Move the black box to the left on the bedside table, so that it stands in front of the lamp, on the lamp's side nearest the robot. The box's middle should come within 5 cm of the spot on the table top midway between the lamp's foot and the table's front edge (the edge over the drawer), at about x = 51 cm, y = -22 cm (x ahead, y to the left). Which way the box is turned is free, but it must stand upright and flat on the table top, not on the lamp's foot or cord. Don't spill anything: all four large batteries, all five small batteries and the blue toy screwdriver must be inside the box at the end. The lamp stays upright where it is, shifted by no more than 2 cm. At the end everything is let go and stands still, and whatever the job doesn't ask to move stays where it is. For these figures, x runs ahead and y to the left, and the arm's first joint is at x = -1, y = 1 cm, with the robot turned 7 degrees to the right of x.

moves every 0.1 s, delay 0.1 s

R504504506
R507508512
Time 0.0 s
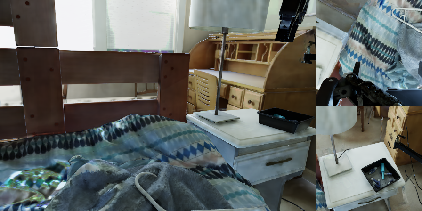C515 R565500369491599514439506421087e674392317

R517517528501502499500
R525526542502502499500
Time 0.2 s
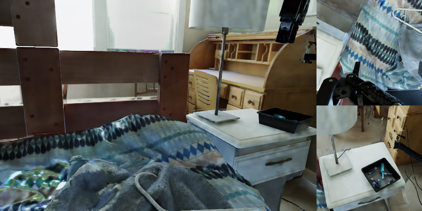C515 R567501370492599514439506421087e673392317

R534534557503503498500
R539540565503504497500
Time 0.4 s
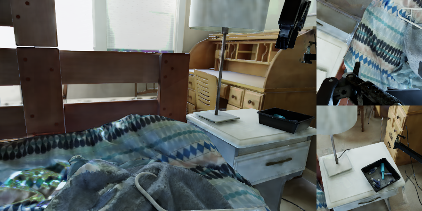C515 R570504375492599514437506423087e672392318

R541543568504505496500
R540544568504505496500
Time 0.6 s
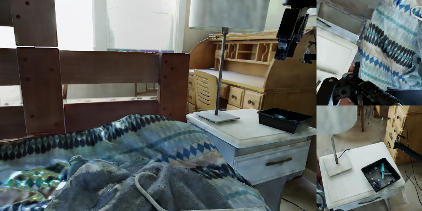C515 R576510385495599516434508425087e670391321

R539544568504505496500
R539544567504506495500
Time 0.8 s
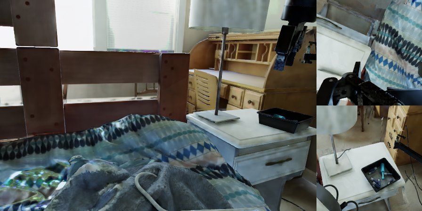C515 R583516395497598518432511428087e666391325

R539544567504506495460
R537544568504508495460
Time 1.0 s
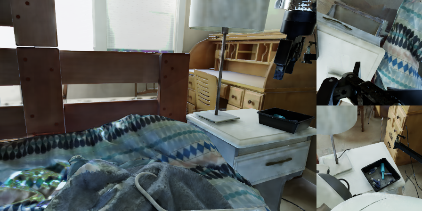C515 R590523405501598520430515430087e662391330

R535543570503508496462
R533544571503508496473
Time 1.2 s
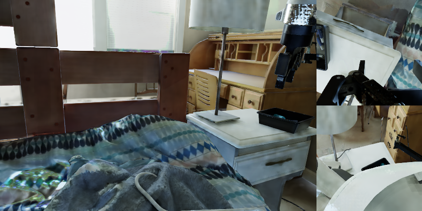C515 R596529414504598522428518433070e658392337

R533545573503508497483
R533546573504508497493
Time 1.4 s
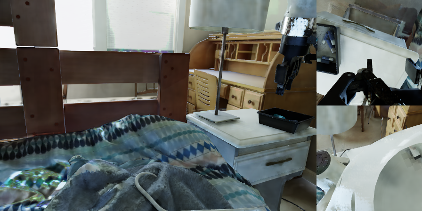C515 R603535423507597523426520436051e655394346

R531545571503506497500
R530543568503505498500
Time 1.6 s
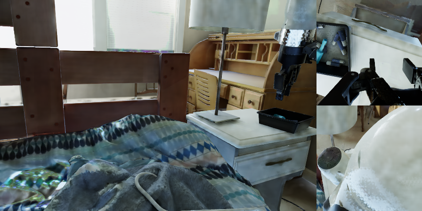C515 R609541433510597524424522439047e652397354

R524537560502503499500
R520531553502502499500
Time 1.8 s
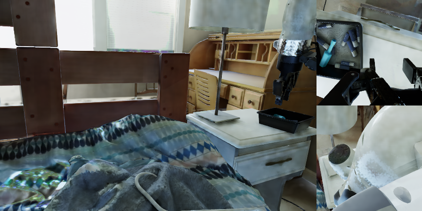C515 R614547442511596524423524441047e650400362

R513523541
R509516532
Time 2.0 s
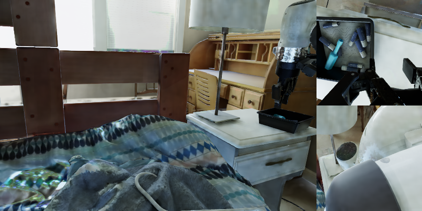C515 R617552448512596524421524443047e648404368

R504509522
R502503515
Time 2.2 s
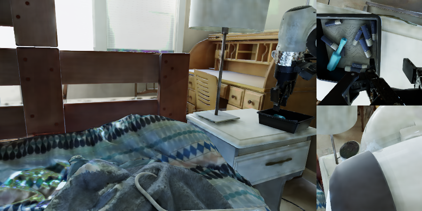C515 R619555452513596524421524444047e648406372

R501500511502497500500
R501498509502497500500
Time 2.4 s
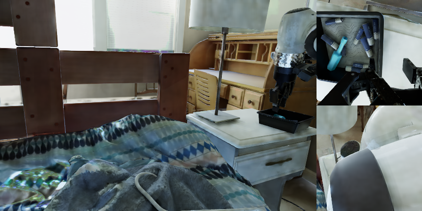C515 R619556453513596524421524444047e647407373

R501498508
R501499507
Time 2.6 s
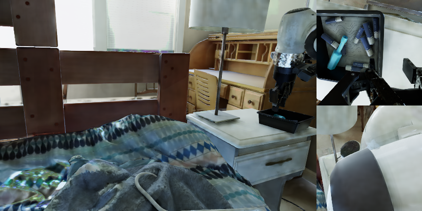C515 R619555453513596524421525443047e647407373

R501499506
R501500504
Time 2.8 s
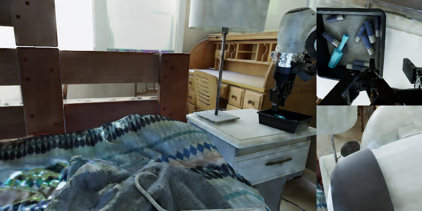C515 R619555454512596525422525443047e647407373

R500500502
R500501501
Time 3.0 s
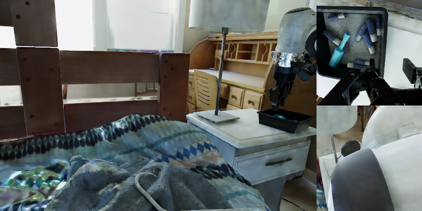C515 R619555455512596526422525442047e647407373

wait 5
R501505500
R501511500
R502524503499501500500
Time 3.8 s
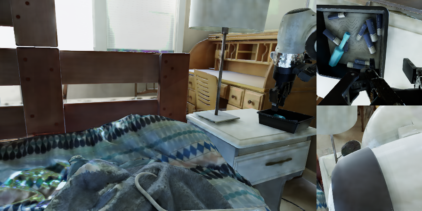C515 R619556455512596526423525442047e647408374

R503536506499502500500
R503539508
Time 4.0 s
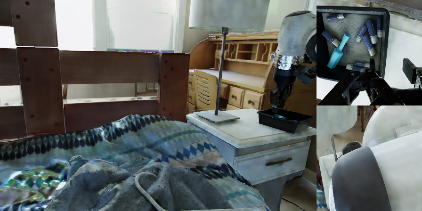C515 R620558455512596525423525441047e647409376

R502539510
R500530508501503500500
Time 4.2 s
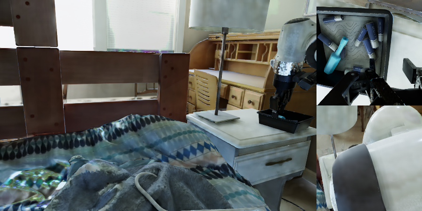C515 R621564456512596524423524441047e645413379

R497521507501503500500
R496511505501503500500
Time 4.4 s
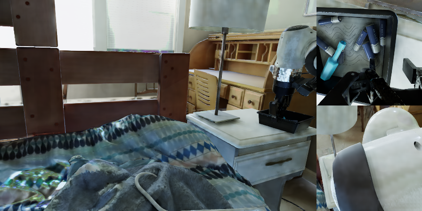C515 R622569457512596524423524441047e644416382

R495504503501503500500
R496500502502503500460
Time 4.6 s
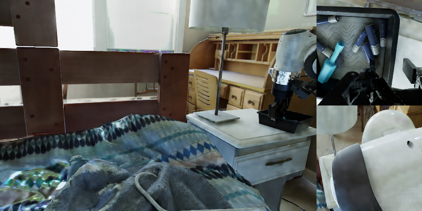C515 R622571458512596524423524441047e643418384

R496498500501503500460
R496499499501503500460
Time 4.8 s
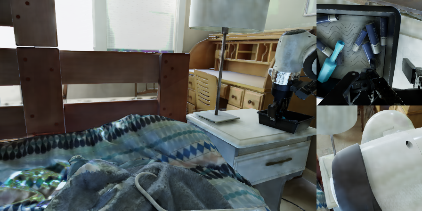C515 R621571458512596524423524441040e643418384

R497499499501503500465
R497499499501502500475
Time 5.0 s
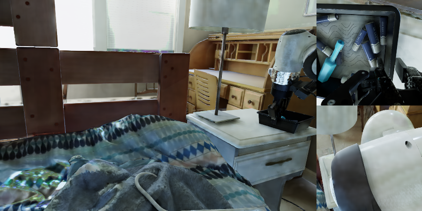C515 R621571458512596525422524442020e643418384

R498499499501501499485
R499499499500501500491
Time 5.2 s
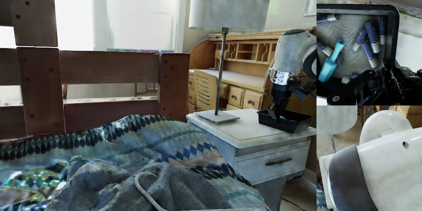C515 R621571458512596525422525443009e642418383

R500499499500500500491
R500499499500500500491
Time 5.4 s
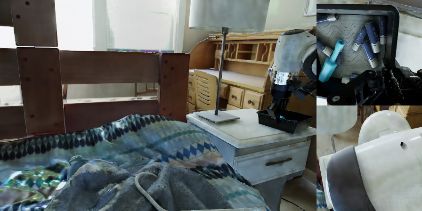C515 R620571458512596525421525443009e641418383

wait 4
R500495499
R500490499
R496479501
R492468502
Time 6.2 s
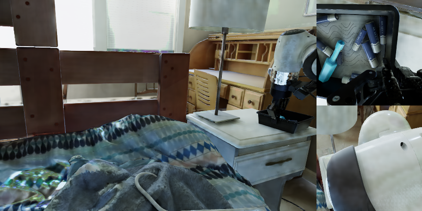C515 R620571458512596525421525443009e642418383

R493469502
R497474500
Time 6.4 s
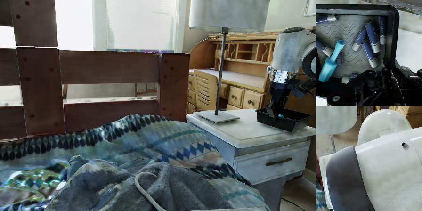C515 R618568459512596526421525443009e642417382

R502482499
R506489496
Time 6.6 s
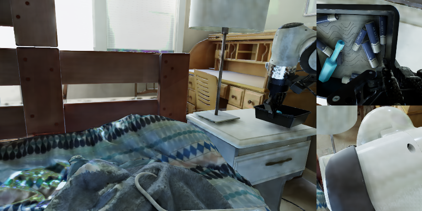C515 R617565460512596527421526444009e642415381

R506492495
R505493496
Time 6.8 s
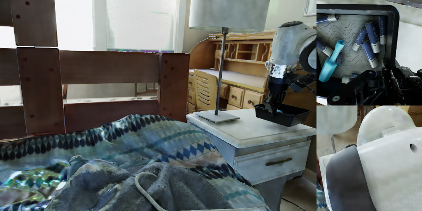C515 R617564460512596527421525444009e643415380

R503493497
R501495498
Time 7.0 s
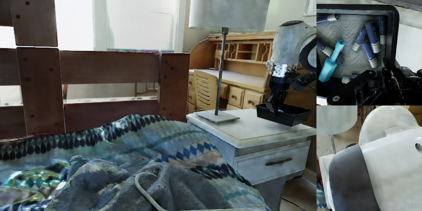C515 R618564459512596525421525444009e644414380

R500498499
hold
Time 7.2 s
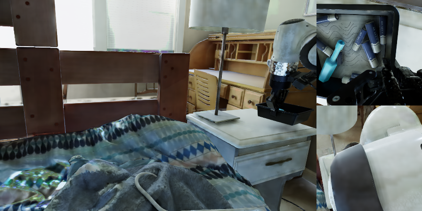C515 R619563459512596525421525443009e644413379

hold
R499502501
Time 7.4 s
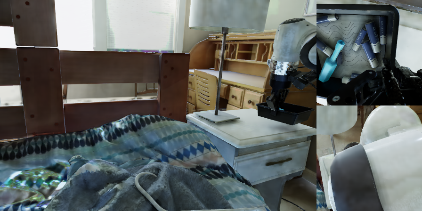C515 R619562459512596525421525443009e645413379

R499501502
R499501502
R499501502
R499501502
R499501502
R499501502
R499501502
R499501502
R499501502
R499501502
R499501502
R499501502
R500502501
R500502501
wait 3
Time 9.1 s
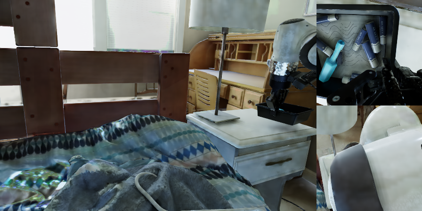C515 R618563459512596525421525443009e644413379

hold
hold
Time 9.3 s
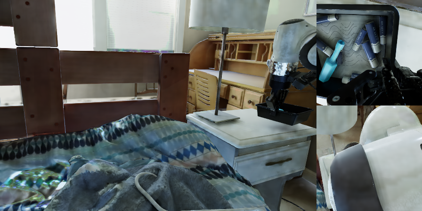C515 R618563459512596525421525443009e644413380

R494498498
R489497495
R474494490500502500491
R461492484500505500491
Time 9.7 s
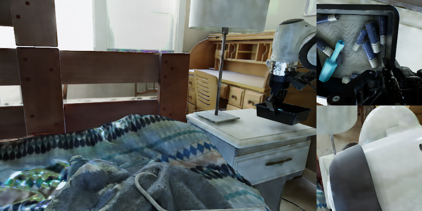C515 R617563459512596525422525443009e644413379

R446491478500508500491
R436490475500510499491
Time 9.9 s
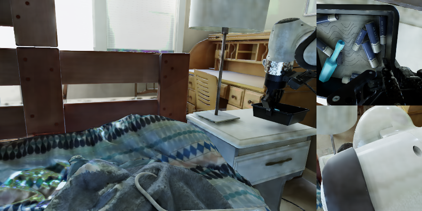C515 R611562457512596525421524444009e642413378

R435492474500511499491
R437495476501511499491
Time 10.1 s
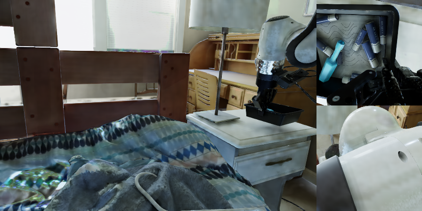C515 R601561453513596524419524446009e638413376

R445501479501510499491
R452506483501509499491
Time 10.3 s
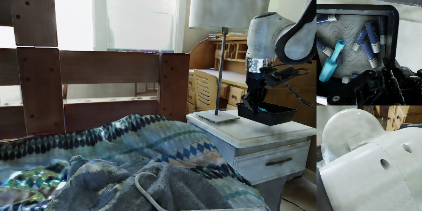C515 R590560448514596523417524449009e634414374

R459512486500507499491
R464515488500506499491
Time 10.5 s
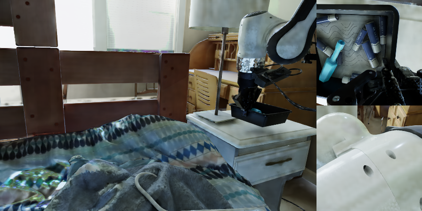C515 R583560445514596523416524452009e630415373

R471518491501504499491
R476520493501504499491
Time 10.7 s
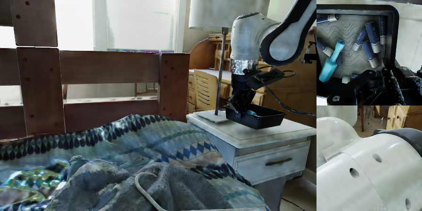C515 R577562442514596523415524453009e627417373

R483520496501503499491
R489520499501503499491
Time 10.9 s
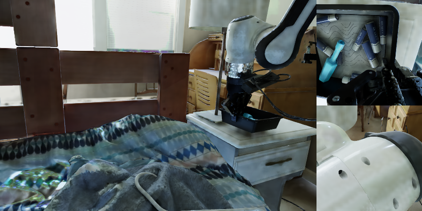C515 R573565441514596523415524453009e625419373

R495516501501503499491
R498512503501503499491
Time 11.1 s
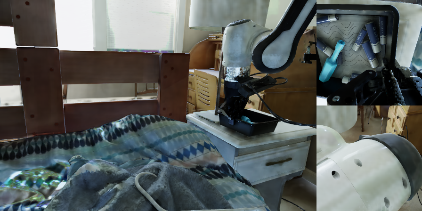C515 R571568440515596522415524453009e623421374

R500507503501503499491
R500503503502503500491
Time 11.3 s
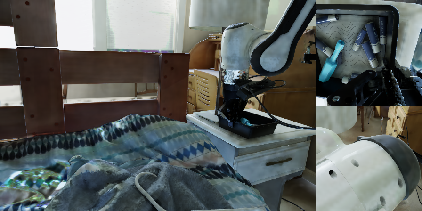C515 R571570440515596522415524453009e622422375

R501503501
R502503501
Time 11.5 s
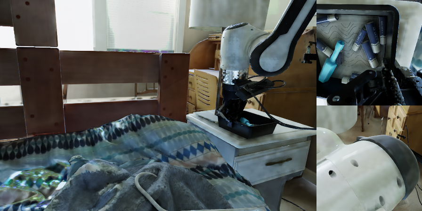C515 R570570441515596522415524453009e622423375

R502503501
R502503501
R502503501
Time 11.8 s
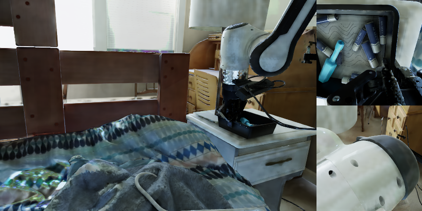C515 R570570441515596522414524454009e622423375

R502502500
R501502500
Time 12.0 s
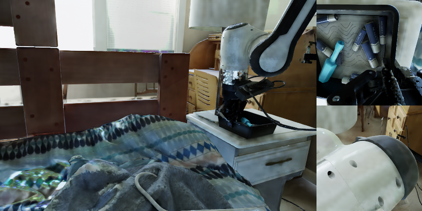C515 R570570441515596523414524456009e622423375

R501502500
R501502500
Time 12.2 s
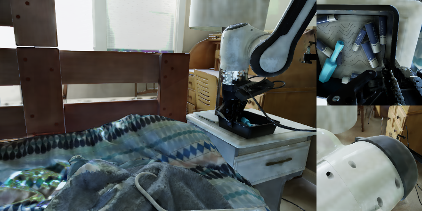C515 R570570441516596523414525456009e621423374

R501502500499499499539
R501502500499499500539
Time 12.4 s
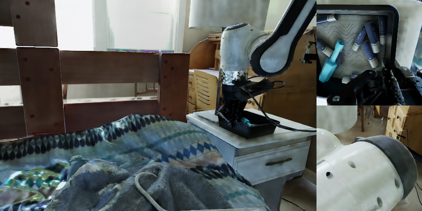C515 R570570441516596523414525456009e621423374

R501502500499499500539
R500500500499499500529
